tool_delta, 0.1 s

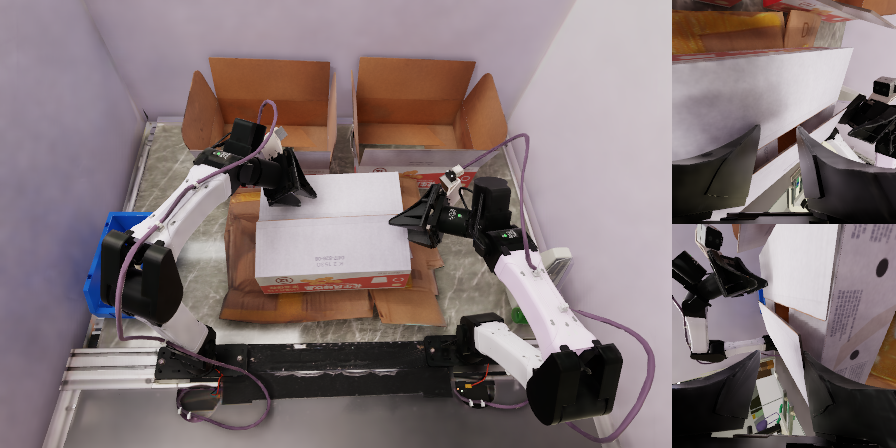R 162 718 421, -83 37 42, 41 91 2, 58. L -49 738 505, 64 69 33, 73 -68 -1, 50. Camera 943, 3 86 50, 100 -4 0

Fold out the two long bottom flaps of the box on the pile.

R497454478503504499525 L493490503504497498499
